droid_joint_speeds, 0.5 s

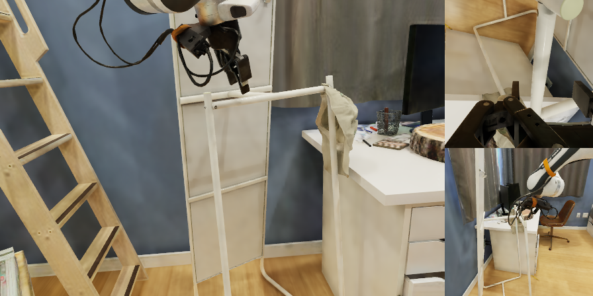R joints 6 1 8 -132 14 160 19, 608 150 297, 43 19 -88, 22 93 31, 62. Camera 130 -415 349, 56 78 -28, 79 -60 -8

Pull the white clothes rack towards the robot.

[0.02, 0.16, 0.00, 0.05, -0.01, 0.11, 0.00, 0.30]
